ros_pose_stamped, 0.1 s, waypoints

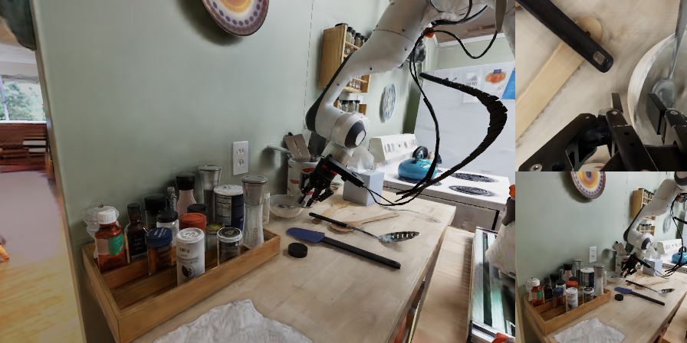R 529 -4 48, 32 38 -87, 57 66 50, 30. Camera 126 686 331, 66 -72 -22, -73 -68 4
pose: {position: {x: 0.5292, y: -0.0037, z: 0.0479}, orientation: {x: 0.336, y: 0.906, z: 0.241, w: 0.089}}
gripper: {position: 0.0297}

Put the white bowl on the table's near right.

pose: {position: {x: 0.5294, y: -0.0051, z: 0.0478}, orientation: {x: 0.335, y: 0.906, z: 0.245, w: 0.089}}
gripper: {position: 0.0000}
